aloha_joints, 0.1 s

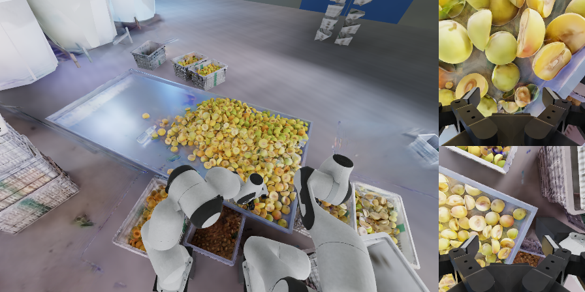R joints -12 -44 -20 -151 -14 108 22, 268 -424 717, 0 1 -100, -100 -2 0, 85. L joints -49 19 -1 -134 6 157 -22, 344 -176 457, 7 -3 -100, -98 -20 -7, 85. Camera -123 6 1545, 64 3 -76, 7 -100 2
[-0.861, 0.326, -0.010, -2.344, 0.105, 2.733, -0.377, 1.00, -0.213, -0.761, -0.356, -2.633, -0.252, 1.888, 0.375, 1.00]

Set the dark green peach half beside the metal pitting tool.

[-0.852, 0.348, -0.018, -2.299, 0.161, 2.701, -0.251, 1.00, -0.213, -0.761, -0.356, -2.633, -0.252, 1.888, 0.375, 1.00]
